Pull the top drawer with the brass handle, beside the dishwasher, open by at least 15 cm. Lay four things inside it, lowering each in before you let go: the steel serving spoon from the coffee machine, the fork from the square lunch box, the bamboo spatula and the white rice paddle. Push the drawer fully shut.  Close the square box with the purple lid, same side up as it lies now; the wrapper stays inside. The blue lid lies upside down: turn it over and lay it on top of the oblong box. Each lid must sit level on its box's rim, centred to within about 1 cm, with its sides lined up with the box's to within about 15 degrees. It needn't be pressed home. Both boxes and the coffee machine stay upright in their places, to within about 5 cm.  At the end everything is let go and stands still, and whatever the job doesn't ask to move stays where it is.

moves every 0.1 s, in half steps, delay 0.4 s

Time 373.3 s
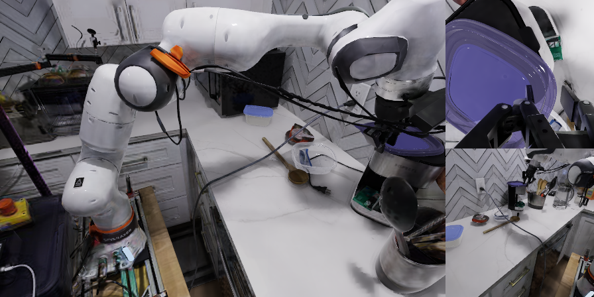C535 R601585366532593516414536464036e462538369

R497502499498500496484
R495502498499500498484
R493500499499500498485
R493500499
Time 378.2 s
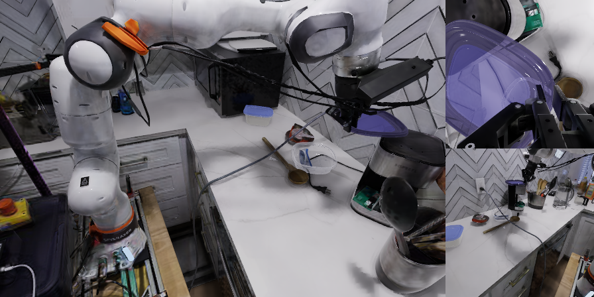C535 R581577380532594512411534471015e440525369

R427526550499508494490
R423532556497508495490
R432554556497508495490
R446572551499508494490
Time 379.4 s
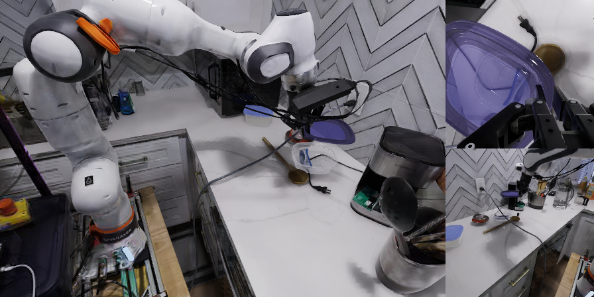C535 R562597400531595508407532483015e426521368

R507570517499500494490
R506572524499500494490
R509574534499500494490
R508572537499500494490
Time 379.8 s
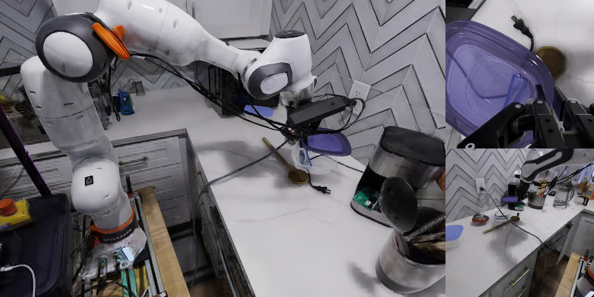C535 R563608401531595507406532484015e429522370

R508566550
R506554555
R505542556
R505526545499500494490
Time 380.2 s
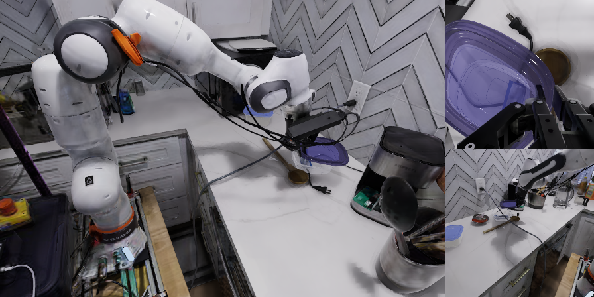C535 R565619403531595506406532485015e434523373

R507514539499500494490
R509506534499498494490
R509504534499498494490
R508504532498498492490
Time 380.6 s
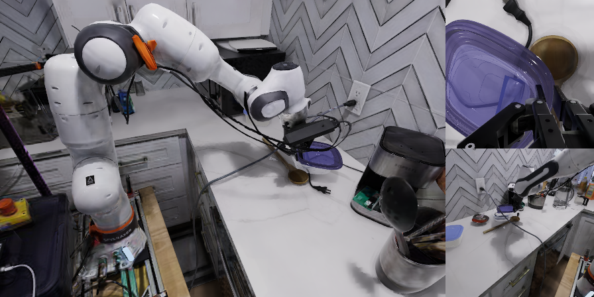C535 R565627410531595506406531486015e438525376

R507504530498498492490
R507504530499498494490
R506504529499496494490
R508504528499496494490
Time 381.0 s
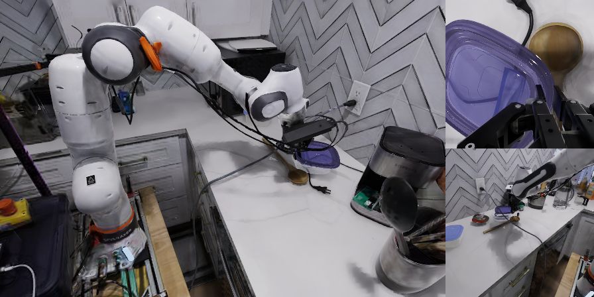C535 R566628414531595506406531487015e440526377

R507502521499498494490
R507502517499498494490
R505500513497498495490
R503500510497498495490
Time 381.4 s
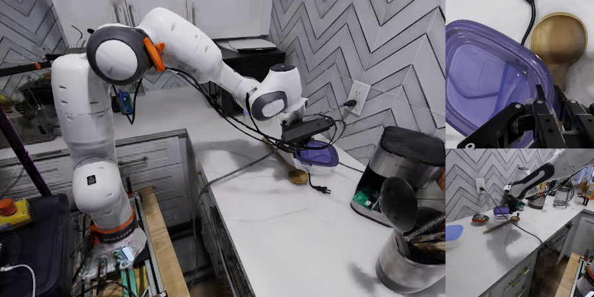C535 R566629417531595506406531487015e441527378

R503500510497496495490
R501500511497496495490
R500500509499498494490
R501500506
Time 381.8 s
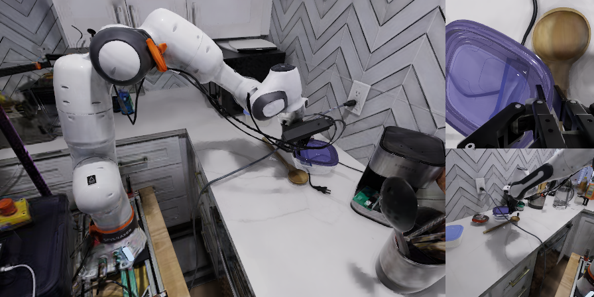C535 R567629418531595506406532487015e441527378

R498502501
R495502496
R495502494
R495502494
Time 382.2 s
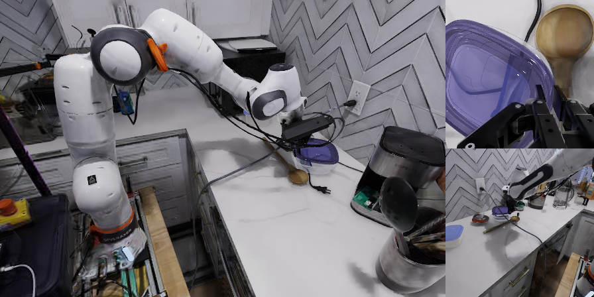C535 R567629419533594506407533486015e441527379

R495500496
R495498496
R496496497
R496494497
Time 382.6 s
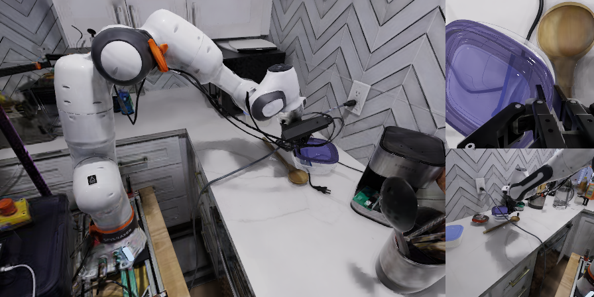C535 R568629420534594506407534486015e441527379

R497494499
R497496499
R497498499
hold
hold
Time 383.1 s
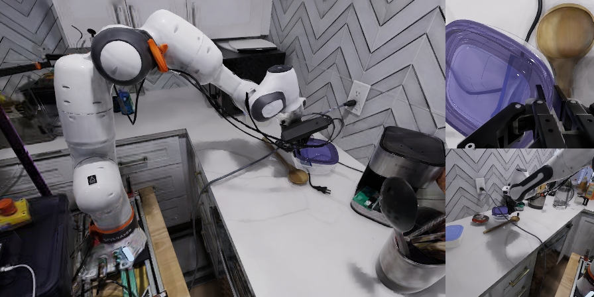C535 R567629419534594506407534486015e441527379

hold
hold
R499506498498498501490
R501512497496496502490
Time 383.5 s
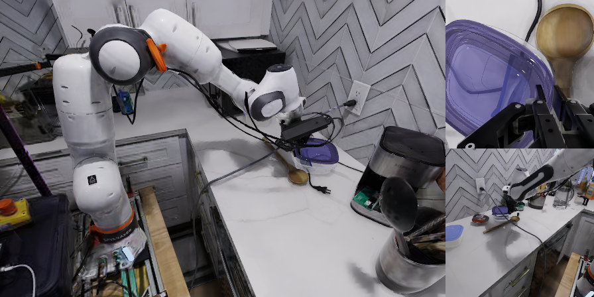C535 R567629419534594506407534486015e441527379

R500518496496494502490
R501516497
R504518498
R506520499
R509520500
R510518502
R513514502
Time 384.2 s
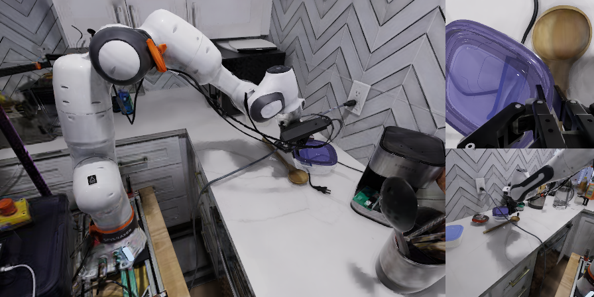C535 R566630418533594505407533485015e441527379

R513510502
R513508502
R513508502
R513508502
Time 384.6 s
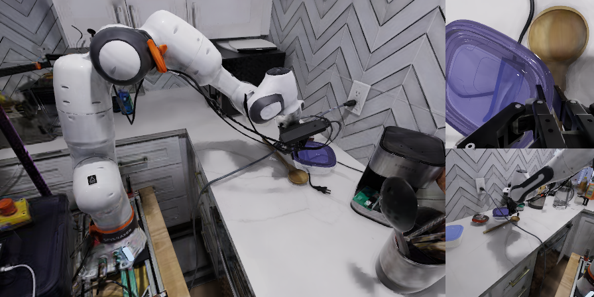C535 R565632418532594505407533485015e441527379

R513508502
R510506502
R509502500
R507500501
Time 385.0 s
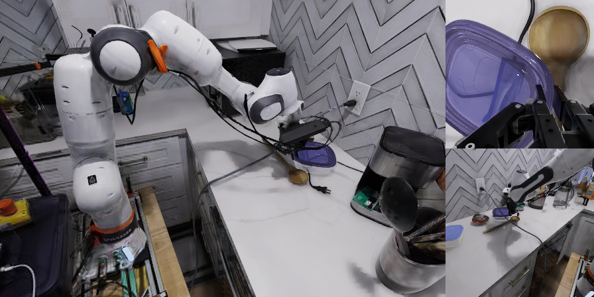C535 R566632418533594505407533484015e441527379

R505498502
R504498503
hold
hold
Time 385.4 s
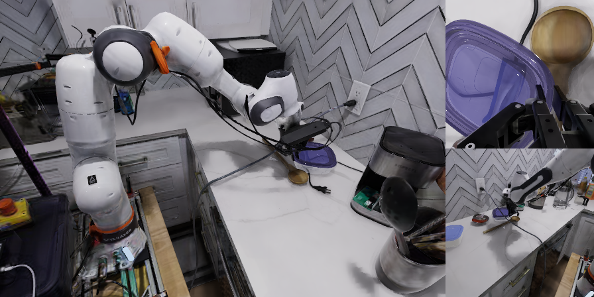C535 R567633418533594505407534482015e442528379

hold
hold
hold
hold
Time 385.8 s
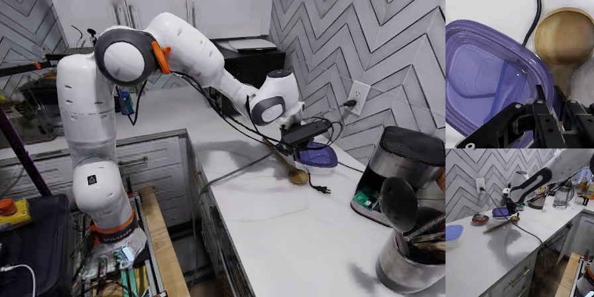C535 R567633418534594505408534483015e443528379

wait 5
R497500499498500501522
R497500499498500501522
R497498499500500500522
R499498498500500500513
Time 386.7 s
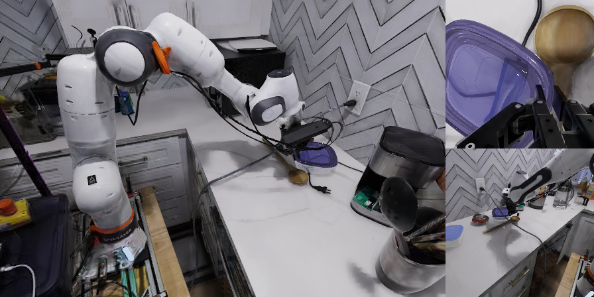C535 R567633419533594505407534483015e443528379

hold
hold
hold
hold
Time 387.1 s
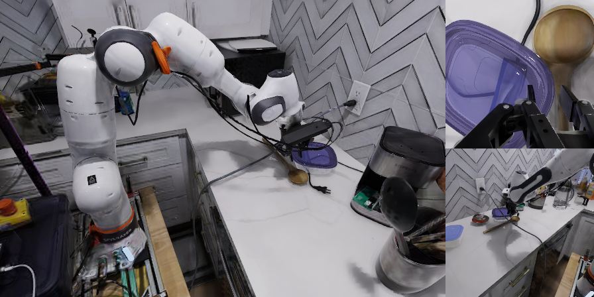C535 R567633419533594505407533483035e443528379

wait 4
R490472498
R480446497
R465420489500500500507
R452406482500500500507
R438398467499500498519
R425400456497500499514
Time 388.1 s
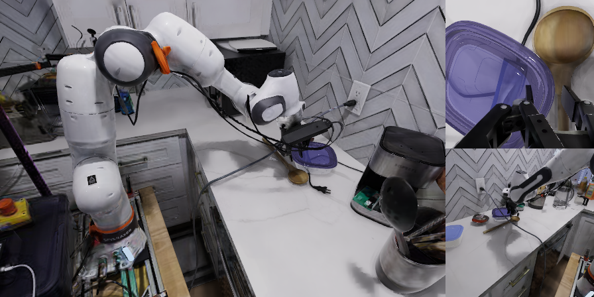C535 R567631418533594505407533483037e441527378

R416404447497500499524
R411406443497500499514
R434438456499500498513
R455470470
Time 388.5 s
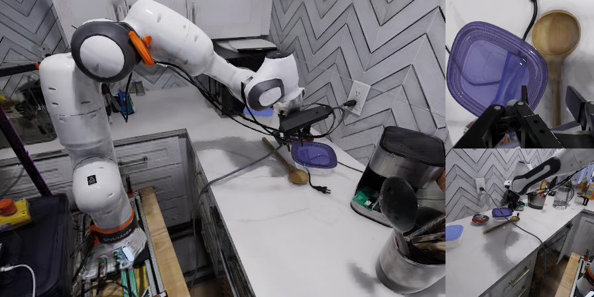C535 R562618417532594506407533483052e434524375

R475500482
R489516488
R495518491
R500514491
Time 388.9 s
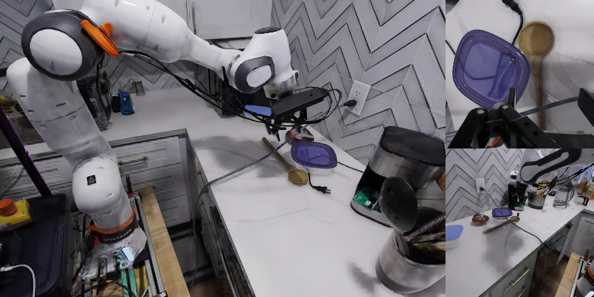C535 R553603411533594506407533483071e421520368

R502508495
R504504498
R505500502
R505498504
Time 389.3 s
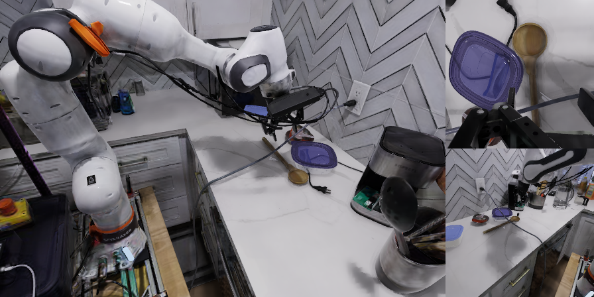C535 R550604409532595506407532482071e418520367

R503498505
R500498504
hold
hold
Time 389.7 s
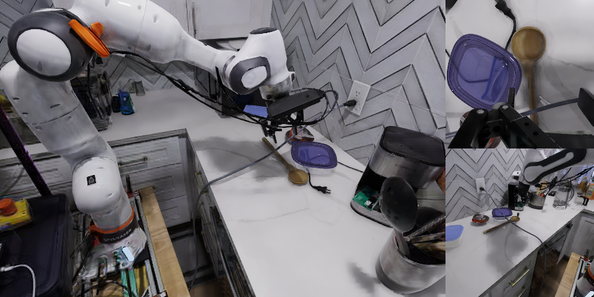C535 R550604408533594505407533482071e418520366

hold
hold
hold
hold
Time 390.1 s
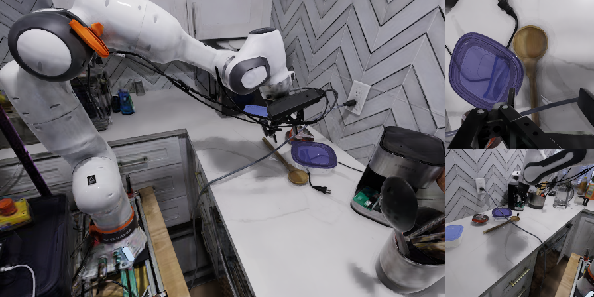C535 R551604409533594505408533482071e419520366

hold
hold
hold
hold
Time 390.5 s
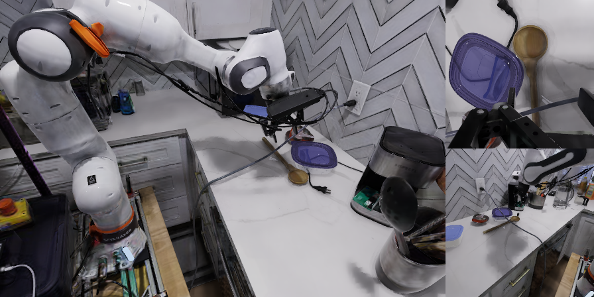C535 R551604409533594505407533483071e419520366

hold
hold
hold
hold
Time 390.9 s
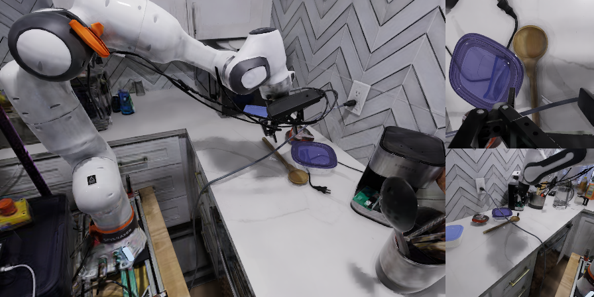C535 R550604409533594505407533483071e418520366

hold
hold
hold
hold
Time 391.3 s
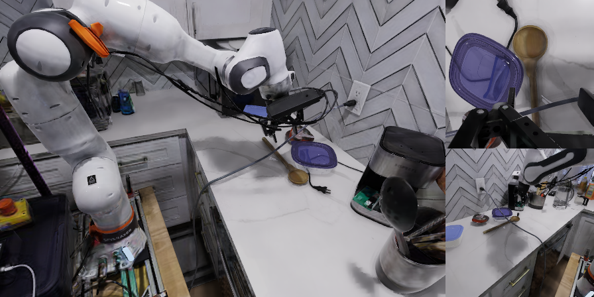C535 R550604409533594505407534483071e418520366

done
